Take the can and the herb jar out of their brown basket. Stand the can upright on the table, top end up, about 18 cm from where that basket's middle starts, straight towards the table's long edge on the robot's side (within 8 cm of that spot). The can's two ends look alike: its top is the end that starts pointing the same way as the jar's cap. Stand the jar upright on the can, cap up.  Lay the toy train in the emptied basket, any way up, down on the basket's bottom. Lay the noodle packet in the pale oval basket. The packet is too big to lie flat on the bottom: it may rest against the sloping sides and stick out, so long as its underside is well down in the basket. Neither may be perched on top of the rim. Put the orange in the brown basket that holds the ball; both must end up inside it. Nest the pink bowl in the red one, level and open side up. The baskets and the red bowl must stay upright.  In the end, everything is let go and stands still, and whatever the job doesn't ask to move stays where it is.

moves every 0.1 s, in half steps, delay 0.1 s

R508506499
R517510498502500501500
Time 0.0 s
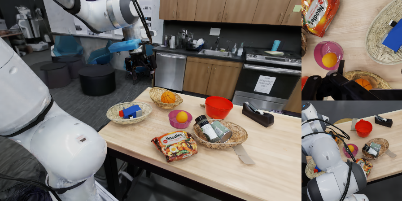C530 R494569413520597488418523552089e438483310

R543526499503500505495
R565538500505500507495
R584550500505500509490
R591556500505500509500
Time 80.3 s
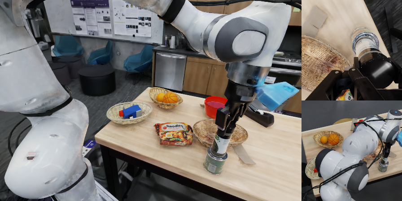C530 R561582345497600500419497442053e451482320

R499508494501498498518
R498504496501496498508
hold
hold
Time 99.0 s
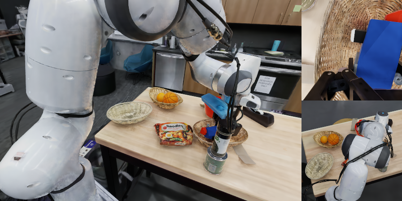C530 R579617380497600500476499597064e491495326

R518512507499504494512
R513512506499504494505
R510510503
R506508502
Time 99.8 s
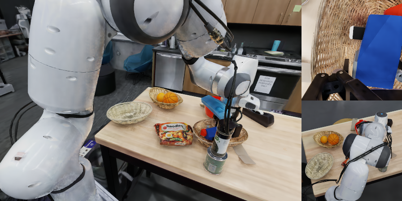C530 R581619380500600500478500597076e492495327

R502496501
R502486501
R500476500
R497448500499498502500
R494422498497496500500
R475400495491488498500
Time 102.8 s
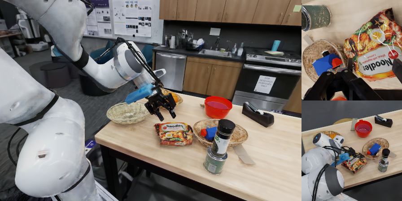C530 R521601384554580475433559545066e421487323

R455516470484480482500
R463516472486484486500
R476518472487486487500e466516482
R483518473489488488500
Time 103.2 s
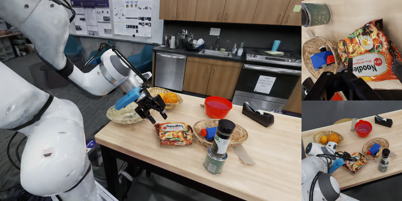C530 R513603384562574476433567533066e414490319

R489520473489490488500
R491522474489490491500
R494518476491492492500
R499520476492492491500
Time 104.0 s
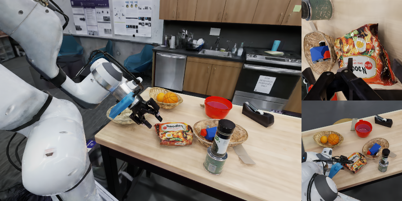C530 R510606383570568478436574522066e412491318

R511512478
R508512478
R508512478
R508510481
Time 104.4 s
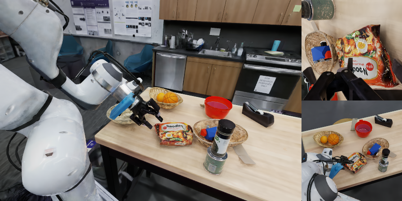C530 R510606382571567478436574521066e412491319

R505506488
R502502494
hold
hold
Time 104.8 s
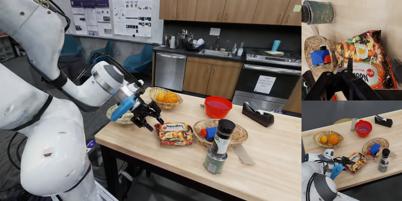C530 R511608380571567476436574521066e412491319

hold
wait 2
R506524499
R513548497
R511560496
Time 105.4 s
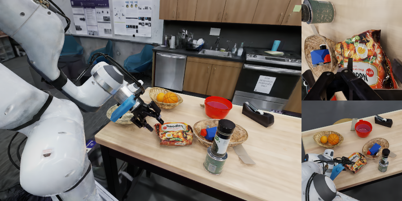C530 R511608380571566477437575520066e412491321

R504562495
R504544498502504504500
R504524501
R520510501e538486516
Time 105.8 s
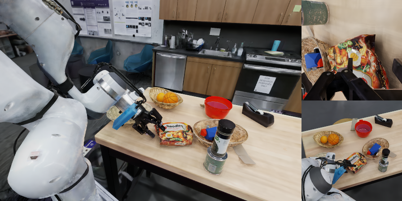C530 R513616378572566476437576520066e414491329

R528504500e538486516
R531504500
R531506500503502505500
R527506502503502505500
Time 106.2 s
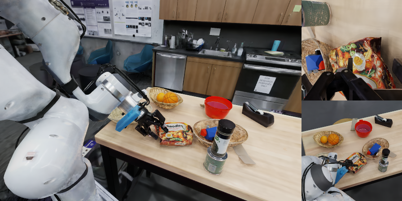C530 R517616377572565476438576520066e416490331

R523504504
R517502504
R513506506
R511508509e540486508
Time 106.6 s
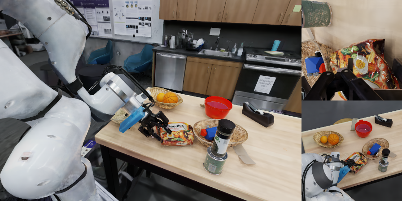C530 R520617375571566477437575520066e418490334

R508512509e544486510
R505514509
R500500500500500500500
hold
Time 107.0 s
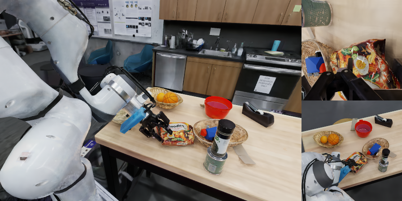C530 R520617375572565477438576520066e419490334

R498490499
R498490499
R498496499500500503460
R498502499502502504460
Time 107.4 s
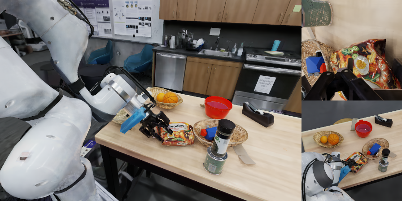C530 R521617376572565477438576520064e419490334

R498502499502502504460
R500500500502502504460
R500500500500502503460
R500500500500502503463
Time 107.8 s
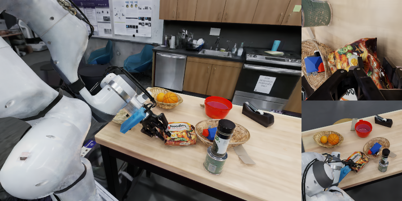C530 R520617376572566477437575520038e419490334

R498500499500502503463
R498500499500502503463
R492492501
R483484504
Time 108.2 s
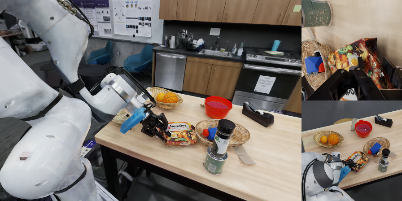C530 R521617375572566477437575521037e419490333

R466460513499502504490
R449440517
R432420529499508502490
R424406538498514499467
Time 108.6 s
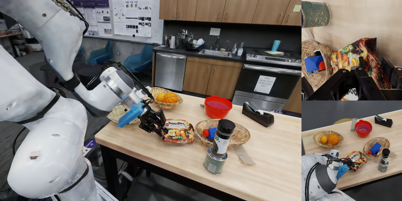C530 R516613378568569476435572524032e418489327

R425404552499526502470
R430404564500536503472e522490480
R437412572501544508472
R437422578503550513472
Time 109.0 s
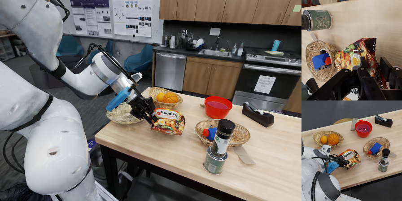C530 R505601385564570469438571533029e415489318

R435438581501552514490
R432450581501552514490
R445466569501542511490
R445470569501542511490
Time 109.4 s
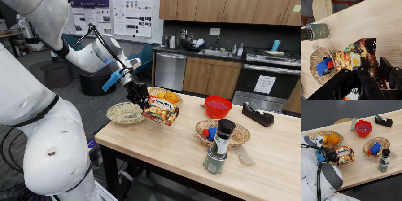C530 R496592395552574458443567548029e423487323

R442470569502544510490
R446470562501540508490
R441468568502540510490
R435466571501544511490
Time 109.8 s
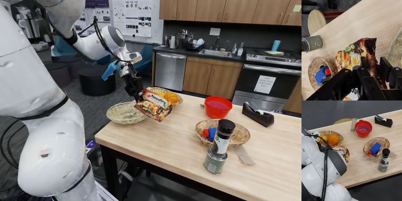C530 R490589403540577451450563559028e435485331

R443468562501538511490
R439470569501540511490
R441470573501542511490
R449472564499538507490
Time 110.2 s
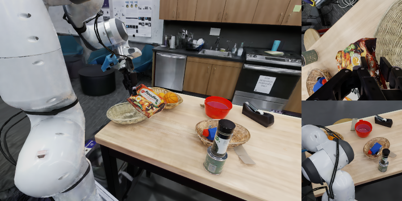C530 R481586412527581447459559569028e451485338

R445478569499538507490
R441482573499540507490
R447484563498534506490
R449488561498534506490
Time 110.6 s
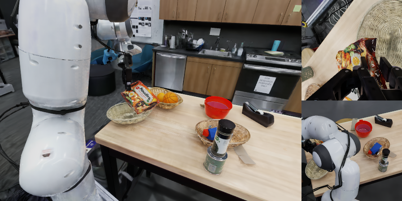C530 R474584422512583446470555578028e467490345

R452492554496534505490
R453492547496532505490
R458490538495528506490
R463490529496524505490
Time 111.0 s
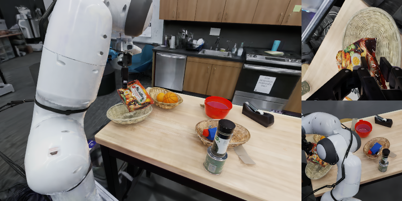C530 R468586430501584446480553583028e475495352

R468490523495522503490
R472492518496520502490
R473492517496518502490
R474492515496516502490
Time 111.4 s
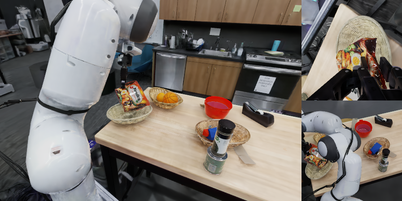C530 R465588433493584447487552584028e478498355

R477490512497512500490
R480494512497512500490
R481498510497512500490
R482498509498512499490
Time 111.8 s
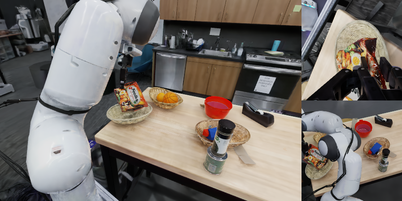C530 R464589434489584447490553585028e479499356

R484496507498508499490
R485492506498506499490
R485490506
R486488504
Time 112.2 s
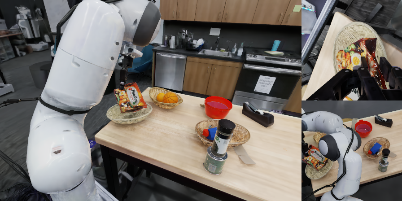C530 R464590435487584447492553585028e480500356

R486488504
R489488504
R493490502
R498492499
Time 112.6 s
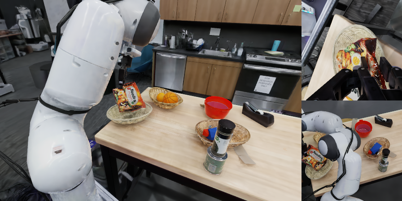C530 R462589435487584447494552585028e479500357

R501494496
R504494493
R502496494
R501498496
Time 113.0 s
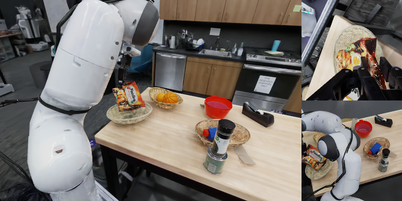C530 R462588436487584447494553585028e479500357

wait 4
R500506497
R497514495499498504490
R495532491496498507490
R493552486495498512490
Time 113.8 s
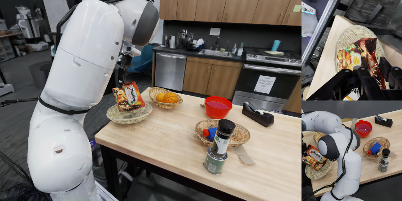C530 R462588435487583446494553584027e479500357

R493566486495498512490
R493574489498496512490
R494568498501496508490
R496558502503496505490
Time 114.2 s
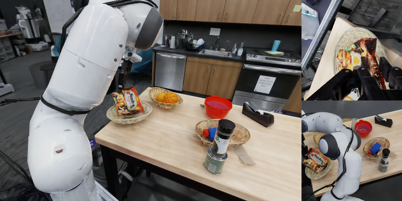C530 R461595433483580443493557582027e482502359

R499542504506496502490
R501530506507494501490
R503522505506494499490
R503520505506494499490
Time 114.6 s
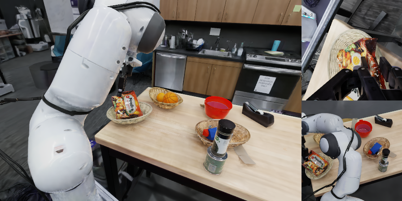C530 R460599432481580443492557582027e483504360

R505520504506494499523
R505518504506494499523
R506518505506494499523
R506518505506494499514
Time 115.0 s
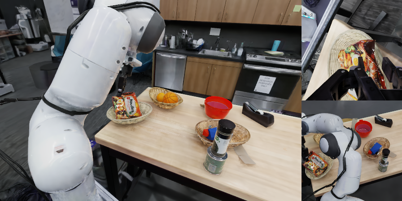C530 R460599433481580443492557582041e483504360

R505518504506494499505
R504516501
R503510500
R503504500
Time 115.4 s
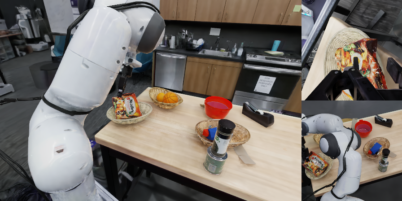C530 R461601433482581444490555583050e483504360

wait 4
R502490504
R504484508
R506460518500502500506
R508438528500502500506
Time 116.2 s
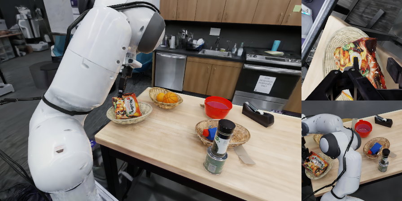C530 R461602434483581444490555583051e483504360

R511408533498500499518
R507384535497500500514
R501380530496500502524
R498386524496500502515
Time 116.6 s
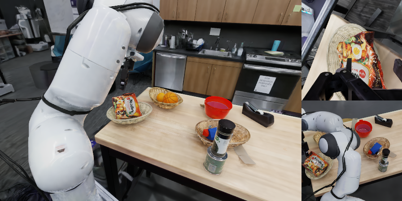C530 R464592438483582446491554584070e482504361

R494410513495500503518
R491432508496500505509
R490456502495500506500
R490470497495500506500
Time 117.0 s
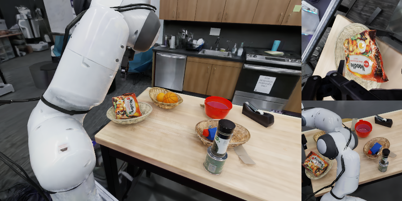C530 R465581441484583446491553584089e480504362

R490478494493502505500
R490482494493502505500
R488484495493502505500
R488484495493502505500
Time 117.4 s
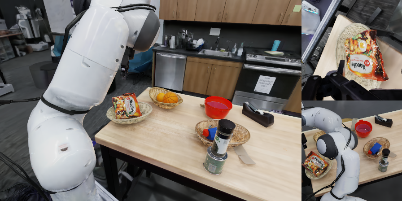C530 R465579441484583446491553584089e480504362

R490488499
R494492501
R496498502
hold
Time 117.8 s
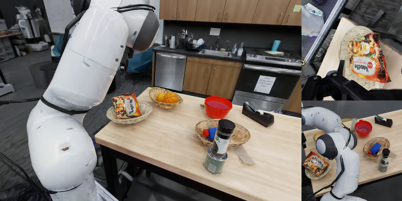C530 R463577441483581444490555583089e479504363

R499504502
hold
hold
hold
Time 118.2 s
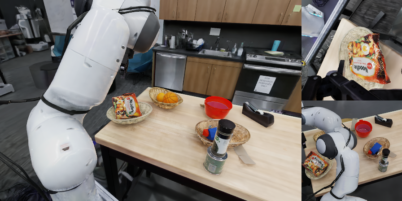C530 R463578441482581444489555583089e480505363

hold
hold
hold
hold
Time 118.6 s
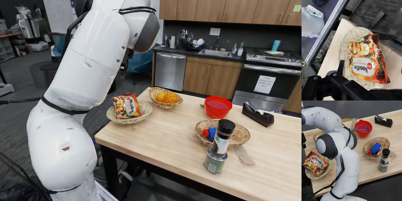C530 R463578441482581444490555583089e480505363

hold
hold
hold
hold
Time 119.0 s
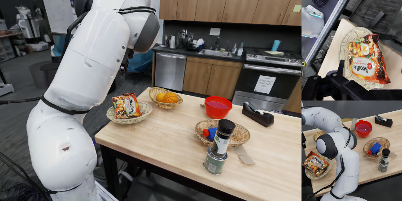C530 R463578441482581444490555583089e480505363

hold
hold
hold
hold
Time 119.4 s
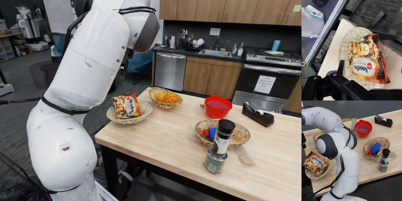C530 R463578441482581444490555583089e480505363

hold
hold
hold
hold
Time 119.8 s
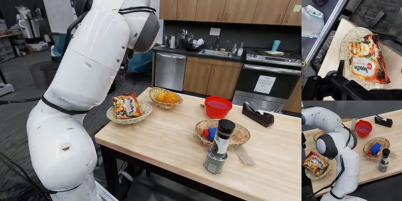C530 R463578441482581444490555583089e480505363

done
